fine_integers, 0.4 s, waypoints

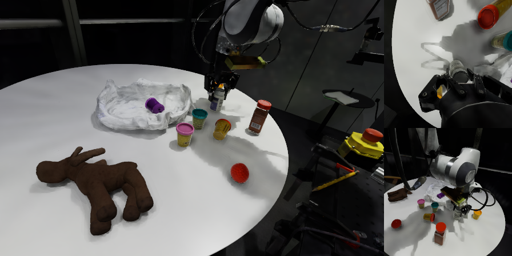R 582 -132 48, 0 0 -100, 40 92 0, 54. Camera 287 464 351, 45 -69 -57, -78 -61 13
58182,-13157,4803,6465,30717,42,5404

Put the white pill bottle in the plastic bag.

57951,-13204,5081,6422,30781,-77,583
